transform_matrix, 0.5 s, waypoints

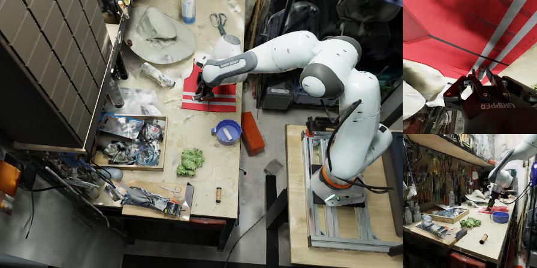R 560 -336 22, 35 14 -93, -40 92 -1, 38. Camera 475 493 1265, 4 -46 -89, -100 -9 0
matrix: -0.850 -0.398 0.345 0.560 -0.373 0.917 0.140 -0.336 -0.373 -0.009 -0.928 0.022; gripper: 0.038

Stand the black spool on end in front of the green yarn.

matrix: -0.850 -0.399 0.343 0.559 -0.370 0.917 0.149 -0.335 -0.374 0.000 -0.927 0.023; gripper: 0.000
